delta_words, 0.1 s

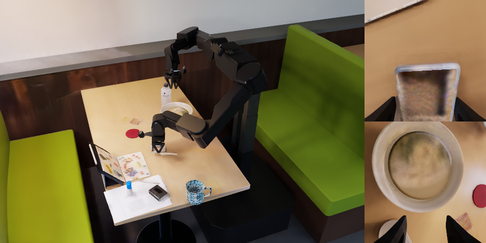R -53 1016 1856, 3 85 -53, -70 -36 -62, 39. L -126 1176 1469, -1 100 0, -1 0 100, 58. Camera 1225, 0 56 83, 100 0 0

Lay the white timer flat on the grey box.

R right 0 open 1 L up 2 near 10 cw 2 close 40
